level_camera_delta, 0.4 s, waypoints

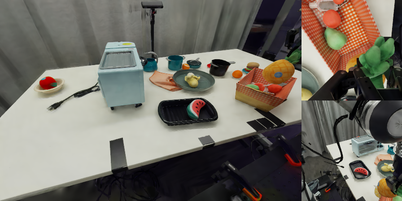R 533 175 453, 0 100 0, 23 0 -97, 37. Camera 407, -1 62 78, 100 2 0

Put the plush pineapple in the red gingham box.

R525510516500491500463
